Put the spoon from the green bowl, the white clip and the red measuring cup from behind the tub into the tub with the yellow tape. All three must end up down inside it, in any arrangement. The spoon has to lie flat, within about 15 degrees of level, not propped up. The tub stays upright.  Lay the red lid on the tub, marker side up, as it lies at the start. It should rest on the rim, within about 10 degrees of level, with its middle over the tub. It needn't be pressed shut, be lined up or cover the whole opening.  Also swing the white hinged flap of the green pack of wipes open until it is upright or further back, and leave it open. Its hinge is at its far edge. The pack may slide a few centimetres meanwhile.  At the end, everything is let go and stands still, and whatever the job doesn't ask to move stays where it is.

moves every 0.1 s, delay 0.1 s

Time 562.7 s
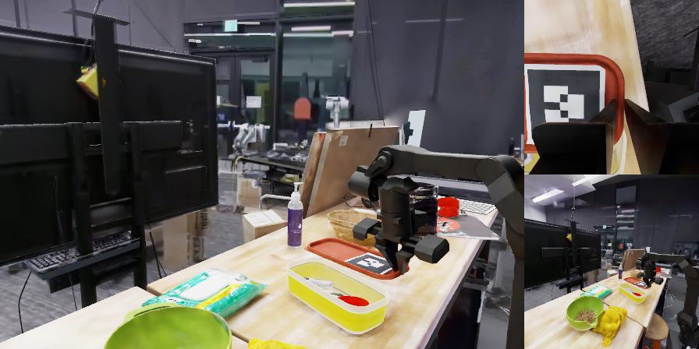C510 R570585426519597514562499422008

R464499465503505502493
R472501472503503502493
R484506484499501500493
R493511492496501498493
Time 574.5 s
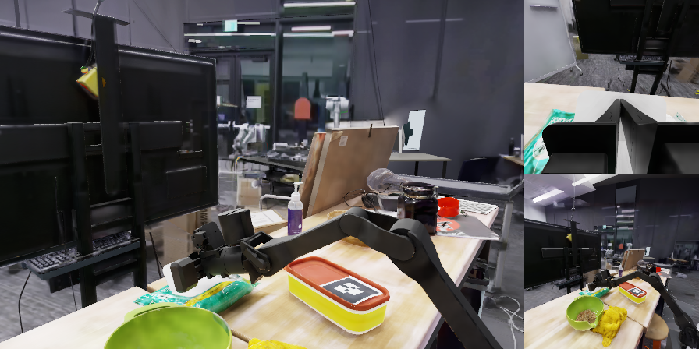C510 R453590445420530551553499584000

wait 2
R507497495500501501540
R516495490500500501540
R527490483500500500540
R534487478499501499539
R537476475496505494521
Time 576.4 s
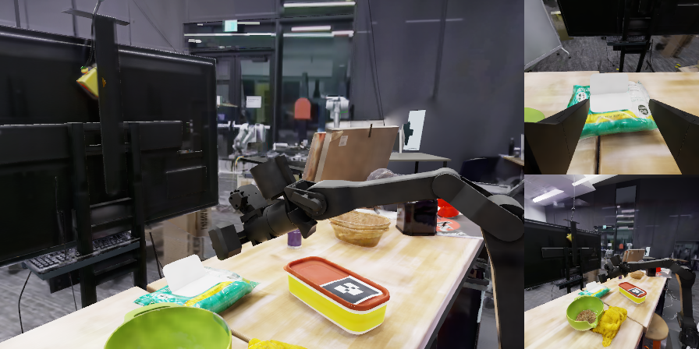C510 R481569427434550556565500576070

hold
hold
hold
hold
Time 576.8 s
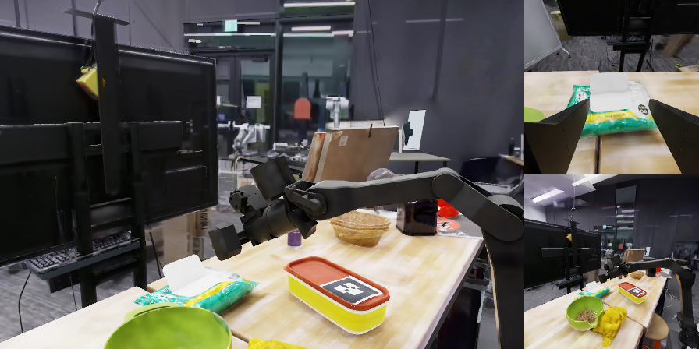C510 R481569427434550556565500576070

hold
hold
hold
hold
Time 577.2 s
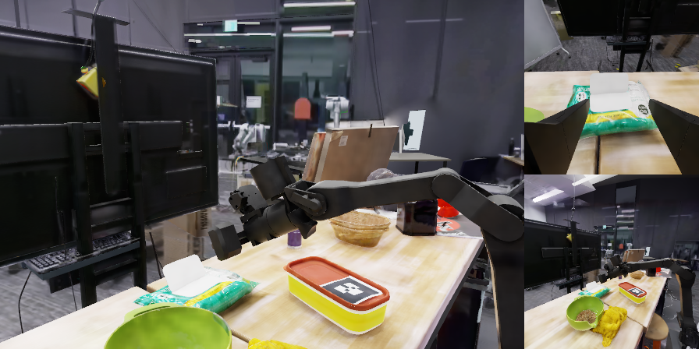C510 R481569427434550556565500576070

done
